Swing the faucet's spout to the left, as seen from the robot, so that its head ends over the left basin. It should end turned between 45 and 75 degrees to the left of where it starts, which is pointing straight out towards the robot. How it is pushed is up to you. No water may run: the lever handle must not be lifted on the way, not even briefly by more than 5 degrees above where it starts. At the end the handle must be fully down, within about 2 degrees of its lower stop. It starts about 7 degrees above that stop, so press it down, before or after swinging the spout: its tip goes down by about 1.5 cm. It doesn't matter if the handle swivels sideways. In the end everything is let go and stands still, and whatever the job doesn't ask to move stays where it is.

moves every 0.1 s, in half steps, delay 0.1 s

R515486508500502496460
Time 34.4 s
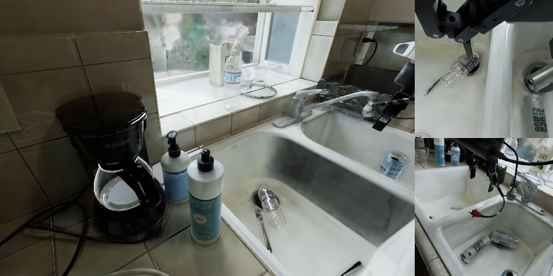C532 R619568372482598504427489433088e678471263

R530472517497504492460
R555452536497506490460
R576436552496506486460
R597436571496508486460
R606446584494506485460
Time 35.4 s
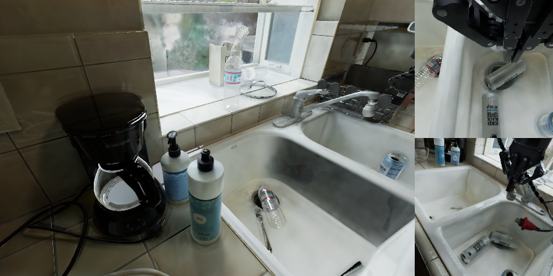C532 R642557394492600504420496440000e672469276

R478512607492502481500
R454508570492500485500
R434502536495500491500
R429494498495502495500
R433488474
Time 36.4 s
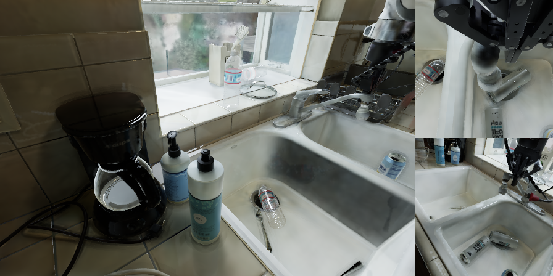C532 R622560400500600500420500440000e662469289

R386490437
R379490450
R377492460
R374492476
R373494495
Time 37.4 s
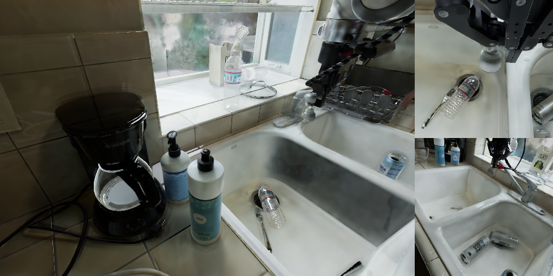C532 R582559392500600502420501439000e653470295

R501472524
R538458536
R566448547
R582448565
R587452574
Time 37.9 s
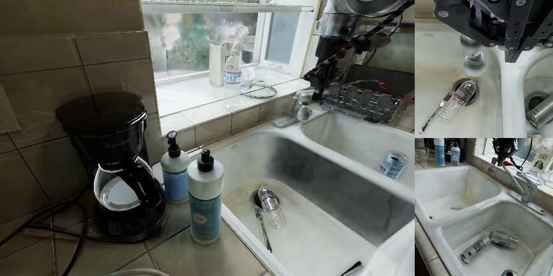C532 R585556398501600501419501441000e651471298

R573462576
R557474574
R537484562
R524492554
R510494535
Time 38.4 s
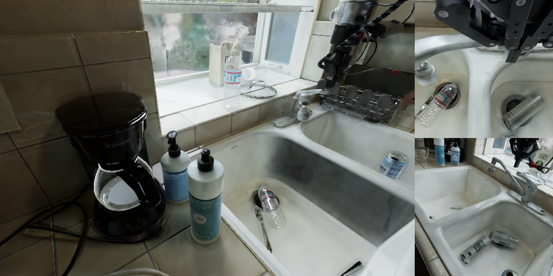C532 R599550411501600502419501442000e652472301

R502492520
R497492508
R496490504
R498490502
R498490502
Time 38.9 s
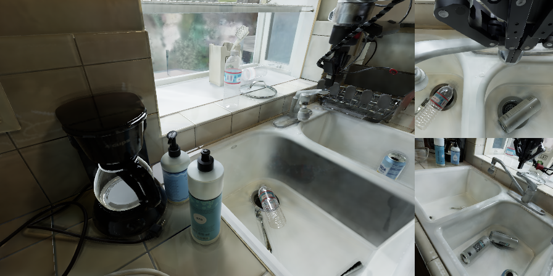C532 R600551414501600501419501441000e650473304

R498492502
R500496504
hold
hold
hold
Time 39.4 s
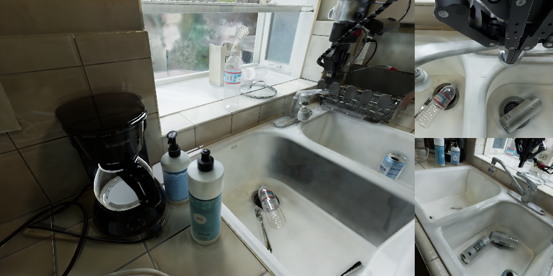C532 R600549414500600500420500441000e650474305

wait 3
R500512498
R500524500
R500536500
R500548500
R500552500
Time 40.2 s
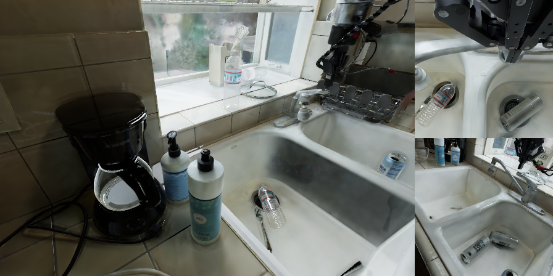C532 R600552414501600498420500441000e649474306

R498554502
R500548502
R500546500
R500536500
R500528500
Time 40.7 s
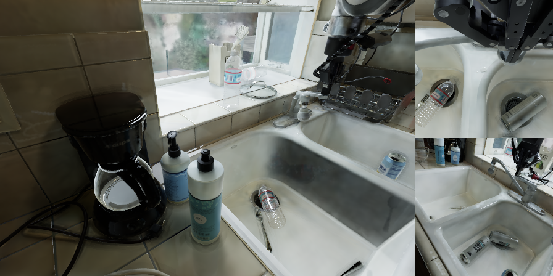C532 R600559415501600498420500441000e649475307

R500496498
R500466498
R502428496
R503394490
R505380475502500500540
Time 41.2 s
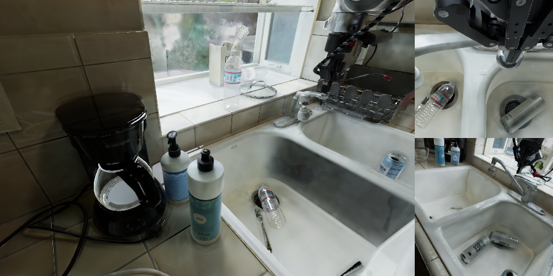C532 R599554415500600499420500441000e649474306

R508382465502500500540
R509400457502500500540
R507416455502500500540
R504442463502500498540
R501460472502500498540
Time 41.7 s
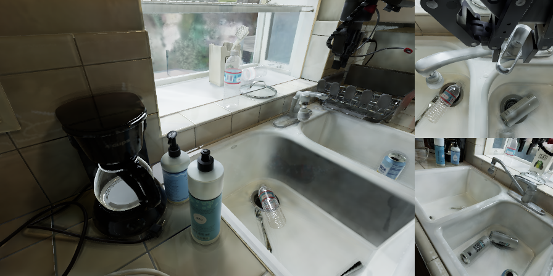C532 R601534410499600499420499440036e652472302

R500480482502500498540
R499492488502502498537
R499498490502502496527
R499500492502502496518
R497498492502502498508
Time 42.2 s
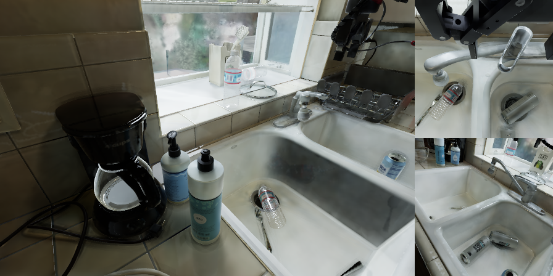C532 R601531408499600499420498440084e653472300

R497498494
R499498494
R501498494
R504498496
R504500498
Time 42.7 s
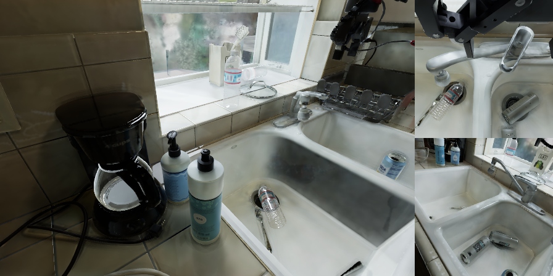C532 R600531407499600499420499440088e653472300

R504502498
R504504498
R504504498
hold
hold
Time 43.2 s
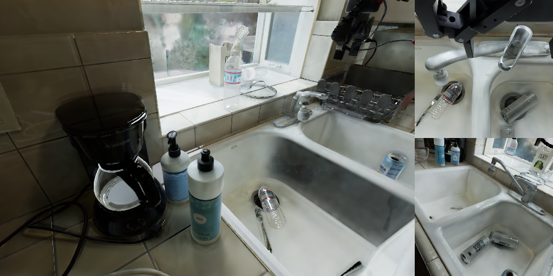C532 R601531407500600499420500441088e653471300

hold
hold
hold
R498500504
R498502504
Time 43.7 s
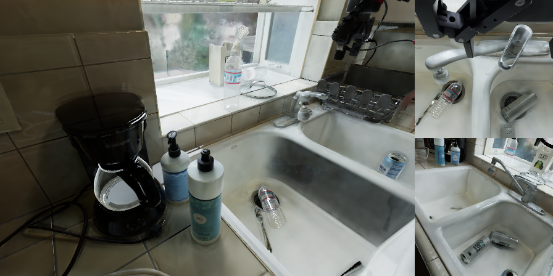C532 R601531407500600499420500441088e653471299

R498502504
R498500504
hold
hold
hold
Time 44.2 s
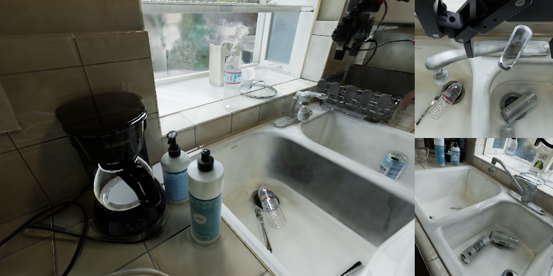C532 R601531407500600500420500441088e653471299

hold
hold
hold
hold
hold
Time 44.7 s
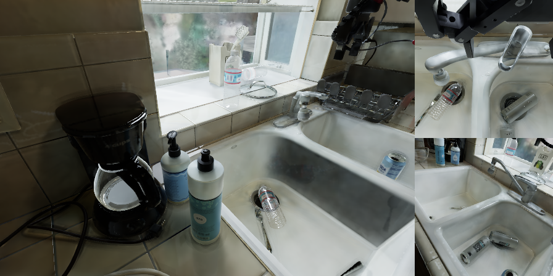C532 R601531407500600500420500441088e653471299

done
